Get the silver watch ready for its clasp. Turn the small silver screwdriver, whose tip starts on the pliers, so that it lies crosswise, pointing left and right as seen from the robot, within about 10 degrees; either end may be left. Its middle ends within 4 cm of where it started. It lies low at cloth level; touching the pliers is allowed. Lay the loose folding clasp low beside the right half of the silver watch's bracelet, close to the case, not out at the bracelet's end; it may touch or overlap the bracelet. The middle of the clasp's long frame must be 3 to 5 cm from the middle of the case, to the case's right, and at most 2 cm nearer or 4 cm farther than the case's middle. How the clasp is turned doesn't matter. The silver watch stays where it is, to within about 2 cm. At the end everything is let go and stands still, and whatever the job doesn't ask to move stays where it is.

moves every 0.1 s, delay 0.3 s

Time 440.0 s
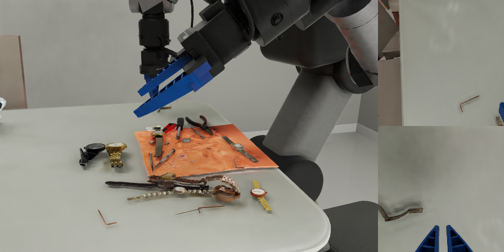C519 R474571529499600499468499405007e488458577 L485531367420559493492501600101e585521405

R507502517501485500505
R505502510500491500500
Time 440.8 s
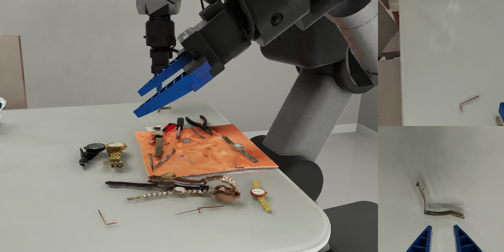C519 R478573539500600499506499400019e493454582 L485531367420559493492501600101e585521405

R502501507500495500500e506502506
R504502507500494500500
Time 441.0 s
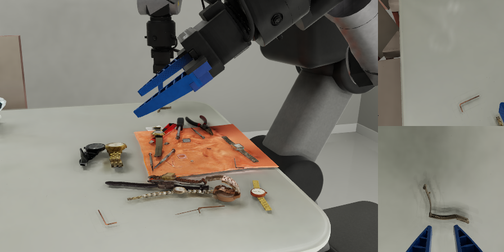C519 R478573540500600499509499400021e494454583 L485531367420559493492501600101e585521405

R503501506500494500500
R502501504500496500500
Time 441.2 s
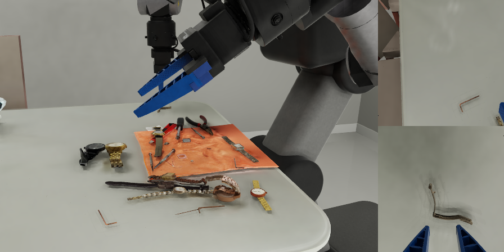C519 R478573541500600499514499401024e495454584 L485531367420559493492501600101e585521405

R501501502
hold
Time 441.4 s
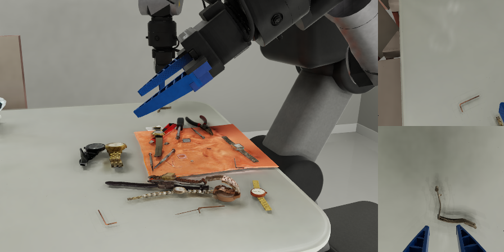C519 R478573542500600499518500402024e495454584 L485531367420559493492501600101e585521405

hold
hold
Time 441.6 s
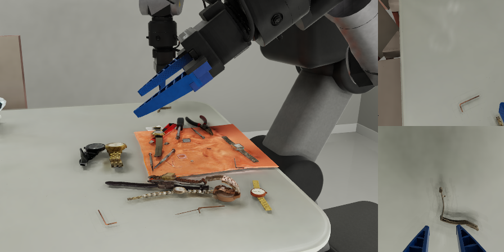C519 R478573543500600499519499402024e495454584 L485531367420559493492501600101e585521405

R505511500500500499491
R508522500500500499491
R508521499500500499495
R504514500
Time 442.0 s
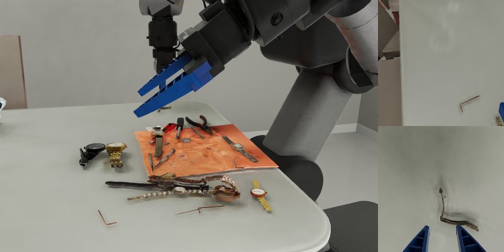C519 R479576543500600499519499402018e495456584 L485531367420559493492501600101e585521405

R501509500
R501506500
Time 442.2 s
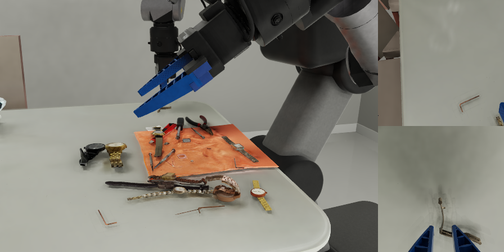C519 R480579543500600499519499402016e494458583 L485531367420559493492501600101e585521405

R501503499500500500484
R500502499500500500484
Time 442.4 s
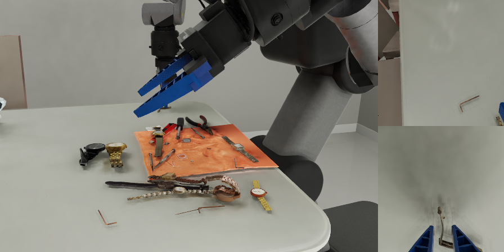C519 R480581543500600499519499402015e494459583 L485531367420559493492501600101e585521405

hold
hold
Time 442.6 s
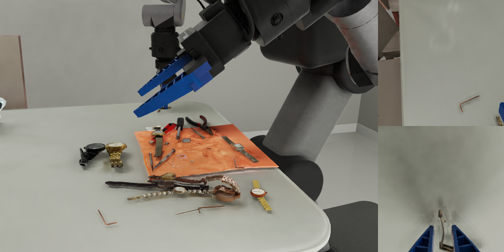C519 R481582543500600499519499402004e494460583 L485531367420559493492501600101e585521405

hold
hold
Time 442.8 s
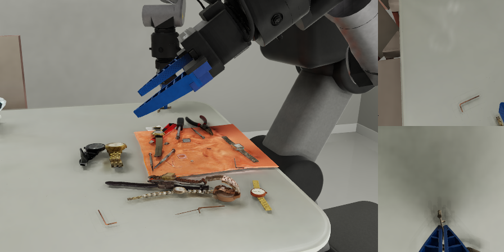C519 R481582543500600499519499402001e494460583 L485531367420559493492501600101e585521405

R500495500
R500489500
R499474499
R498463497
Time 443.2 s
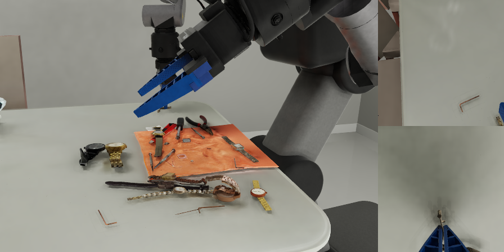C519 R481581543501600499519499402001e494459583 L485531367420559493492501600101e585521405

R496476497
R495492497
